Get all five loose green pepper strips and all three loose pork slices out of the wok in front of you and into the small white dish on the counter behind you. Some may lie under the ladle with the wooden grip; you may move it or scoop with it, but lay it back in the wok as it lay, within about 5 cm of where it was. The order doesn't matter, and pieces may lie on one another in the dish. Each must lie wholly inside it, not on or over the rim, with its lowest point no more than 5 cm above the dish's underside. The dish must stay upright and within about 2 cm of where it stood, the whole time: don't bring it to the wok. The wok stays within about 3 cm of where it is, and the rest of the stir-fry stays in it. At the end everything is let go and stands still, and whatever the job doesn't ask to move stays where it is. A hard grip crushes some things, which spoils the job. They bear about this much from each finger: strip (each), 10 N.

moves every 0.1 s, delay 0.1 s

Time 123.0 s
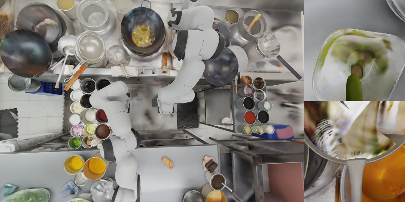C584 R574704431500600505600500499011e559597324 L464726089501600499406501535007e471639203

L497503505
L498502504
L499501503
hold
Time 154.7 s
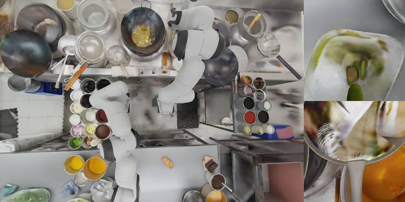C584 R574704431500600505600500499011e559597324 L462730089499600501407499536006e471642202

L498551488
L498545486
L499547486
L501549486498500497500
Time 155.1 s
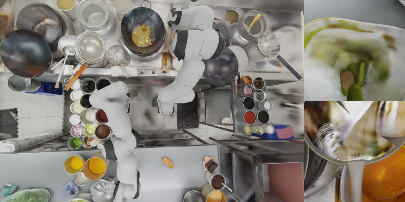C584 R574704431500600505600500499011e559597324 L460741089498600501406497535006e470647201

L503543486498500497500
L503534487498501497500
L503525487498501497500
L504516488498501496526
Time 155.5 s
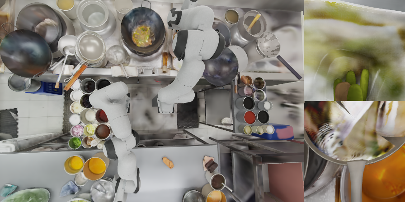C584 R574704431500600505600500499011e559597324 L460751089497600502406496534006e469654199

L504510488498501496526
L504507489498501496514
L504507490499501496500
L503508491499501496500
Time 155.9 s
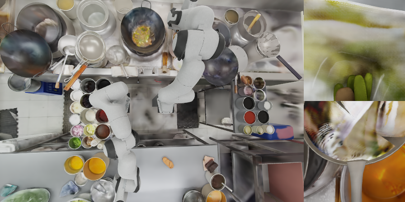C584 R574704431500600505600500499011e559597324 L460752088497600501406497534031e468657198

L503509492499502496500
L503508493499501497500
L503504494
L505480495
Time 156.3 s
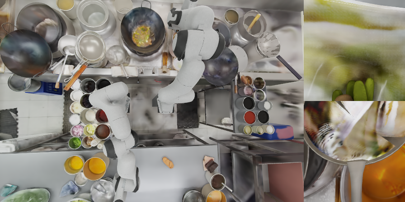C584 R574704431500600505600500499011e559597324 L459755087499600501407499535031e467659198

L506458497
L506440501
L503429507
L502424514
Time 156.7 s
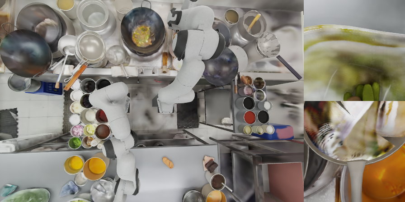C584 R574704431500600505600500499011e559597324 L461748084501600498406501535031e466657198

L502425520503500501500
L501446523504500501500
L499467523504499502500
L496485522504499502500
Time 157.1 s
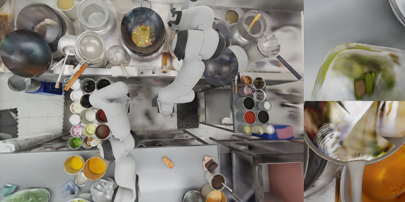C584 R574704431500600505600500499011e559597324 L463728083503600497407504536031e468646200

L495495520503499503500
L495497518503499503500e512486509
L496495516503498503500
L496494514502498502500
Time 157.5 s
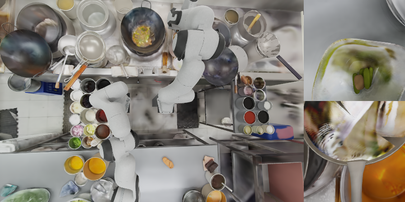C584 R574704431500600505600500499011e559597324 L463727085501600498407502535031e469643201

L495497514
L491503513503501500500
L489508510503501500500
L491509506
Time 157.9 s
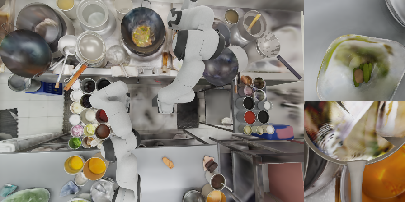C584 R574704431500600505600500499011e559597324 L463725088501600499406501534031e471640203

L495507502
L500503499
L502501496
L503500496
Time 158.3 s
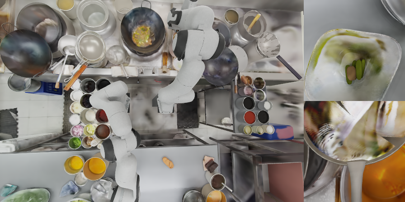C584 R574704431500600505600500499011e559597324 L461727089500600501406500535031e471640203

L503500496
L503500496
L502501496
L501501497
L501503498
L500503498
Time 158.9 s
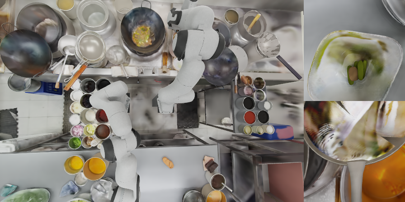C584 R574704431500600505600500499011e559597324 L462726088500600500406500534031e471640203

L500503498
L499503499
L499502499
hold
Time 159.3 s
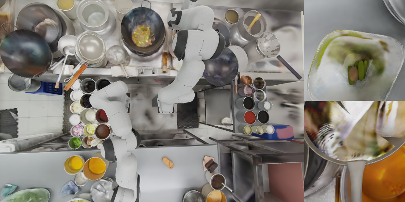C584 R574704431500600505600500499011e559597324 L462727088500600500406500534031e471641203

hold
hold
hold
hold
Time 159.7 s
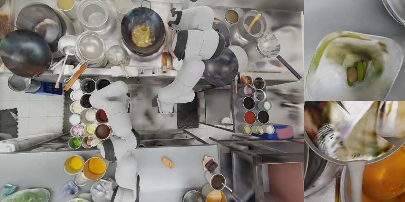C584 R574704431500600505600500499011e559597324 L461727088500600500406500534031e471641203

hold
hold
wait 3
L491495499500502501500e498497500
L464481499498507503500e493490501
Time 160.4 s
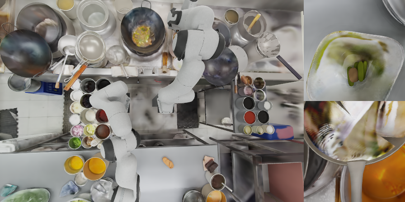C584 R574704431500600505600500499011e559597324 L462727088500600500406500535031e471641203

L423459500497515506500e485478502
L374432507495525509500e475463506
L394440511496521507500e479465507
L366423530496528507500e474452513
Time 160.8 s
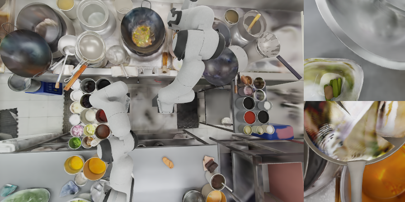C584 R574704431500600505600500499011e559597324 L435715085492600495414496551031e466637202

L411445530498520504500e485461513
L374426552497529506500e479451520
L411446545498522504500e487461517
L367424577496534506500e477450525
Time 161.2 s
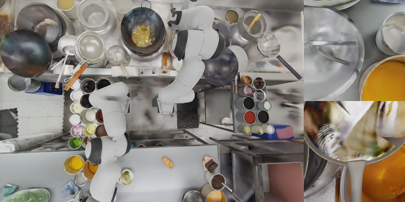C584 R574704431500600505600500499011e559597324 L404698091487599493428495569031e458628204

L405445565497526503500e484459522
L366426605495538503500e474447533
L408448585496528500500e482458528
L377435632494540499500e473448540
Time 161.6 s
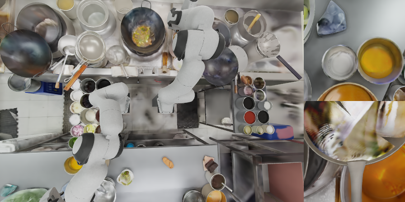C584 R574704431500600505600500499011e559597324 L361674114478597494458496591031e449617210

L418456602495529498500e482460533
L396450653493541496500e474451546
L434469615494530495500e483462538
L421470666492541493500e476456551
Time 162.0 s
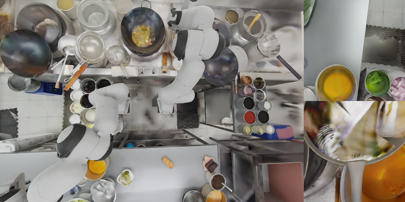C584 R574704431500600505600500499011e559597324 L328657149476597496493503600031e441607218

L453484622493530493500e484466542
L448490670491540490500e479461555
L472500622492529491500e486470545
L475509663490538488500e482467557
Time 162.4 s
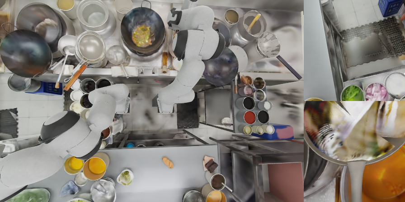C584 R574704431500600505600500499011e559597324 L308649193479598496531510595031e435598229

L490513615491527490500e488475546
L498525648489535486500e485473557
L505524603491524489500e490480545
L515536627489530486500e488479554
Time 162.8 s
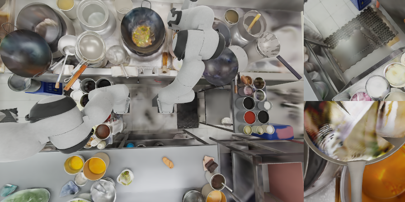C584 R574704431500600505600500499011e559597324 L302650228485599493558515580031e430592239

L526546633487533484500e489480560
L525541601490526486500e492485549
L532546594489524486500e492487551
L533544572490520487500e495490546
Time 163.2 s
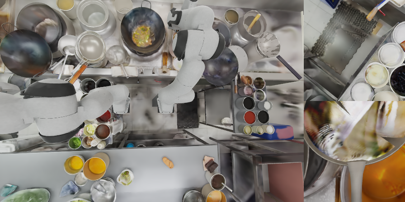C584 R574704431500600505600500499011e559597324 L306658269493599485583514554031e427587253

L530539553493516489500e497493535
L522530531496509492500e498496523
L515521512498504494500
L510516501500501496500
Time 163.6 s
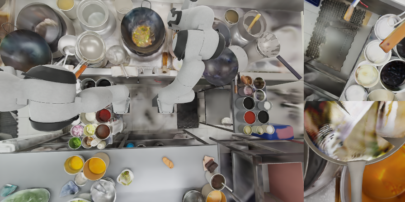C584 R574704431500600505600500499011e559597324 L311665283497597478590512541031e425585261

L509513498501499497500
L509513499502499497500
L509513499502499497500
L508512500501499497500
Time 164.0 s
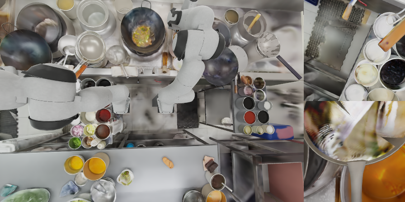C584 R574704431500600505600500499011e559597324 L312665282498598478591511541031e425585262

L505509500
L502505501
L500502501
L498500501
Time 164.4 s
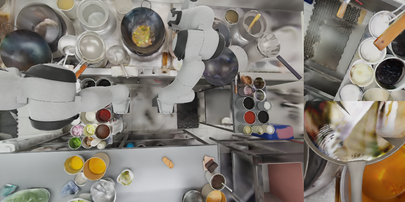C584 R574704431500600505600500499011e559597324 L314668282501598479590508542031e425585262

L498499501
L498499501
L497499500
L498499500
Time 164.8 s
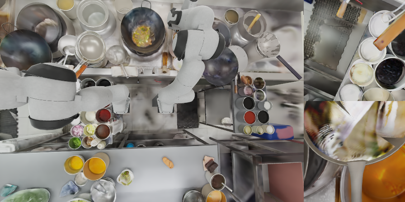C584 R574704431500600505600500499011e559597324 L314668282501598479591508542031e426585262

L498499500
hold
L497497507500502501500e500500503
L493491527499507503500e498499513
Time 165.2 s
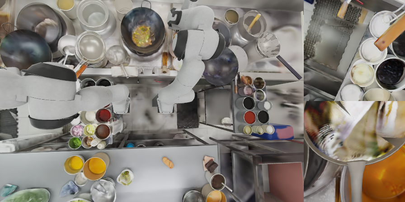C584 R574704431500600505600500499011e559597324 L314668283500598479591509541031e425585263

L489484560496515506500e497497528
L488477600493525509500e496497548
L494476643490535511500e496498569
L497484615491527509500e497499561
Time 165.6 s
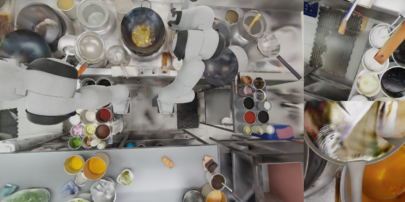C584 R574704431500600505600500499011e559597324 L311663306487597479596517522031e425585271

L509492639489533509500e499503574
L528504664489541509500e503510583
L524504628492533507500e503509564
L551517657491540507500e509516575
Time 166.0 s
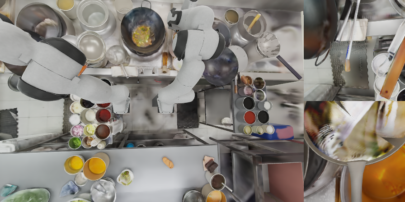C584 R574704431500600505600500499011e559597324 L317662345473594479596525489031e425585287

L536512606493528505500e507513553
L570527640494538503500e513521564
L552519599495528502500e510516545
L595539632495539500500e518525558
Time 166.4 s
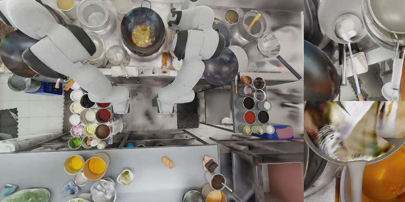C584 R574704431500600505600500499011e559597324 L337671389462591486583526450031e429590307

L571528595496528501500e515520543
L617551619496539498500e524530555
L585536584497528499500e518523540
L631557598497537496500e526533548
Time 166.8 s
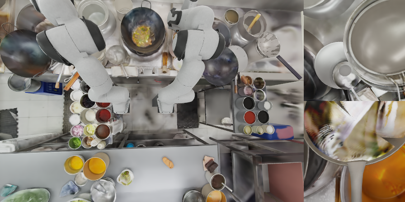C584 R574704431500600505600500499011e559597324 L367687421462592496561522424031e434597321

L594539568498527497500e520525534
L638557574498535494500e528534540
L598538551499525496500e521525528
L637553552498531492500e528534533
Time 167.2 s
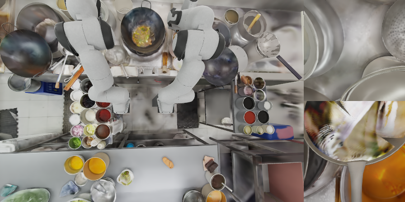C584 R574704431500600505600500499011e559597324 L404705440468595504536516408031e440605332

L597534536499522495500e521525523
L628546533499528491500e527532526
L645552524499530489500e531536525
L613537518500523491500e525528519
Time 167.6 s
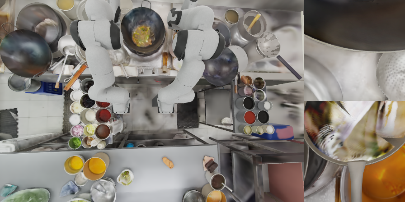C584 R574704431500600505600500499011e559597324 L440721448480598509512511401031e447614340

L613536510499521491500e526529517
L594528506500518492500e522525513
L573517505501515494500e516519509
L546506506501510497500e512512505
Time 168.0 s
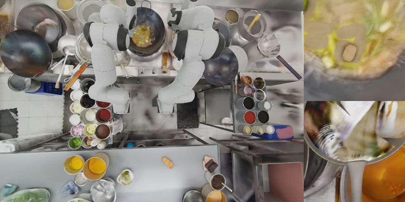C584 R574704431500600505600500499011e559597324 L472735448492599509494509401031e453621344

L522497508502506499500
L508490510502503501500
L504488509502502501500
L504488508
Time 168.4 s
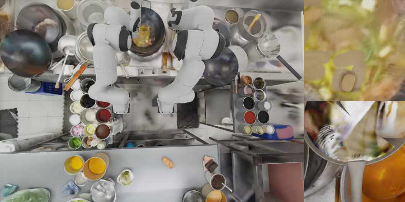C584 R574704431500600505600500499011e559597324 L476736448494599509491509401031e454624346

L504490506
L504491505
L504494502
L503496500
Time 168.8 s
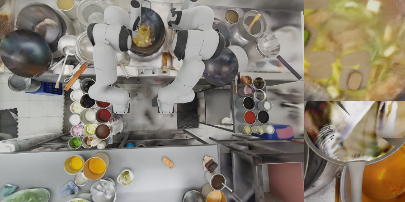C584 R574704431500600505600500499011e559597324 L477734450494599511489511401031e455624346

L501498498
L499499497
L498499498
L498499498
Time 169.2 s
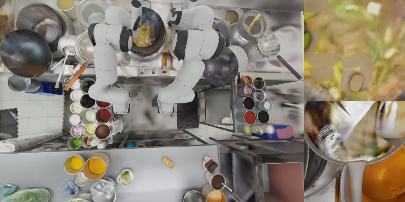C584 R574704431500600505600500499011e559597324 L478734450493599511489510401031e455624346

L499499499
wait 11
L498515501
L497530502
L495541504
